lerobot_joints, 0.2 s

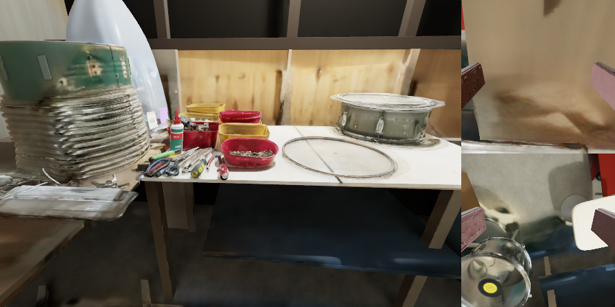R joints 96 57 -98 -52 -42 -127 -12, 115 -724 174, -7 3 -100, 32 95 1, 94. L joints -46 36 -4 -84 60 -132 -42, 312 479 94, -1 -2 -100, 1 100 -2, 94. Torso joints 360. Base. Head 0 23. Camera 98 -2 339, 93 0 -38, 0 -100 0
{"right_j1.pos": 96.0, "right_j2.pos": 57.0, "right_j3.pos": -97.8, "right_j4.pos": -51.7, "right_j5.pos": -41.5, "right_j6.pos": -127.0, "right_j7.pos": -12.3, "right_grip.pos": 100, "left_j1.pos": -45.9, "left_j2.pos": 36.2, "left_j3.pos": -3.9, "left_j4.pos": -83.7, "left_j5.pos": 60.2, "left_j6.pos": -131.6, "left_j7.pos": -42.3, "left_grip.pos": 100, "t1.pos": 360.0, "forward.pos": 0.0, "left.pos": 0.0, "turn_left.pos": 0.0, "pan.pos": 0.0, "tilt.pos": 22.6}

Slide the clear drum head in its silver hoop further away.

{"right_j1.pos": 96.0, "right_j2.pos": 57.0, "right_j3.pos": -97.8, "right_j4.pos": -51.7, "right_j5.pos": -41.5, "right_j6.pos": -127.0, "right_j7.pos": -12.3, "right_grip.pos": 100, "left_j1.pos": -45.9, "left_j2.pos": 36.2, "left_j3.pos": -3.9, "left_j4.pos": -83.7, "left_j5.pos": 60.2, "left_j6.pos": -131.6, "left_j7.pos": -42.3, "left_grip.pos": 100, "t1.pos": 360.0, "forward.pos": 9.4, "left.pos": 1.1, "turn_left.pos": 1.2, "pan.pos": 0.0, "tilt.pos": 22.6}
